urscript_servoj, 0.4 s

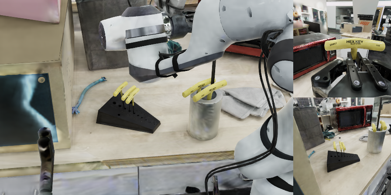R joints 15 -19 35 -133 -61 72 -63, 374 87 408, 34 -94 -10, -94 -34 3, 16. Camera -706 421 996, 78 -10 -61, -13 -99 0
servoj([0.2690, -0.3276, 0.6106, -2.3233, -1.0716, 1.2575, -1.0965])
rq_move(208)

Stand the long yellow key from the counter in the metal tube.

servoj([0.2644, -0.2490, 0.6187, -2.3873, -1.0112, 1.3031, -0.9302])
rq_move(255)
